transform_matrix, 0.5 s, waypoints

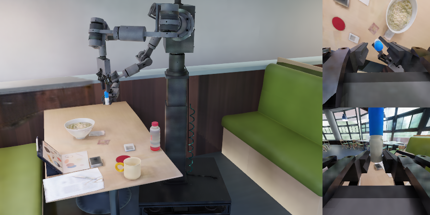R 502 -1 273, 9 99 -10, 100 -9 0, 26. L 504 18 371, -1 -9 -100, 64 -77 7, 45. Base. Camera 223 1920 934, -4 -94 -34, -100 4 0
right matrix: 0.004 0.996 0.085 0.502 0.098 -0.085 0.992 -0.001 0.995 0.005 -0.098 0.273; gripper: 0.026
left matrix: 0.772 0.636 -0.006 0.504 0.633 -0.769 -0.094 0.018 -0.065 0.069 -0.996 0.371; gripper: 0.045
base: 0.000 0.000 0.000

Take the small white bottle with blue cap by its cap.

right matrix: 0.003 0.997 0.082 0.502 0.097 -0.082 0.992 -0.001 0.995 0.005 -0.097 0.272; gripper: 0.022
left matrix: 0.772 0.636 -0.006 0.504 0.633 -0.769 -0.094 0.014 -0.065 0.069 -0.996 0.367; gripper: 0.046
